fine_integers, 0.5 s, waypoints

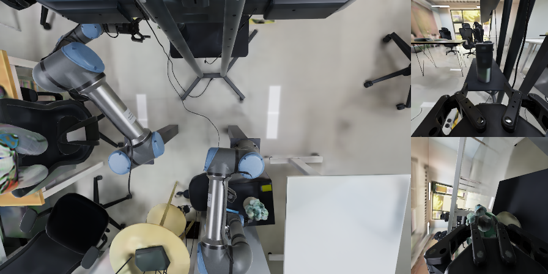R -543 -379 664, 4 -94 -34, -27 32 -91, 36. L 683 235 741, 1 -96 -28, -100 -2 4, 88. Camera 278 -151 1840, -19 7 -98, 0 -100 -7
-54302,-37911,66391,3693,-24489,17274,3623,68337,23468,74138,14465,-13750,10401,8760

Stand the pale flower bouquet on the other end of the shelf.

-54445,-37901,67360,3705,-24457,17249,3,68323,23467,74122,14465,-13748,10386,8760
